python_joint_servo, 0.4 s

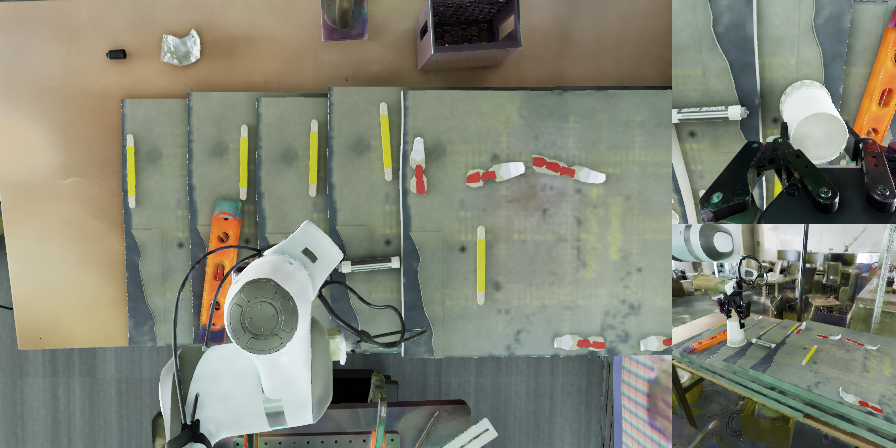R joints 5 3 3 -138 0 141 7, 490 71 141, 0 0 -100, -2 100 0, 56. Camera 614 9 1046, -6 -1 -100, 2 -100 1
arm.servo_j([0.092, 0.047, 0.051, -2.404, -0.005, 2.464, 0.121])
arm.gripper.move(0.056)

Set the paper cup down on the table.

arm.servo_j([0.093, -0.016, 0.052, -2.396, 0.001, 2.390, 0.122])
